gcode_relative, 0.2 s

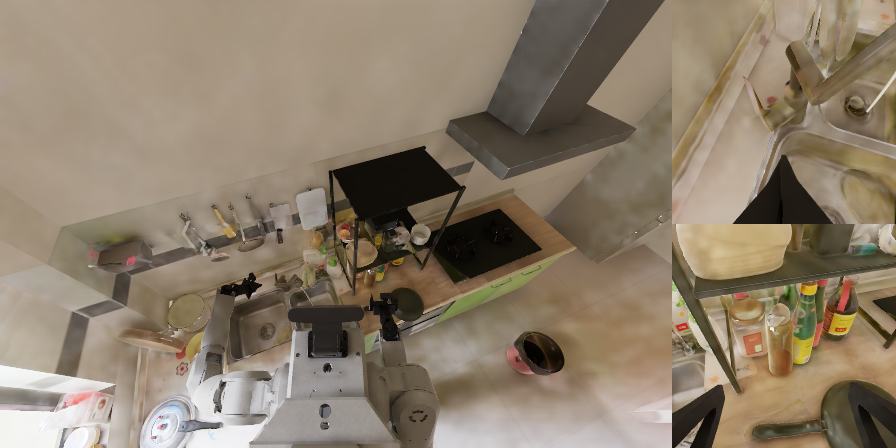R 440 -238 306, 93 2 -38, 3 -100 1, 89. L 581 437 160, 46 -62 -63, -80 -61 1, 0. Camera -57 -39 1540, 62 1 -79, -1 -100 -3

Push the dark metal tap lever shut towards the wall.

T2 G91 G1 X10.7 Y4.3 Z-6.1 A0.2 B0.1 C-1.8 S0.0
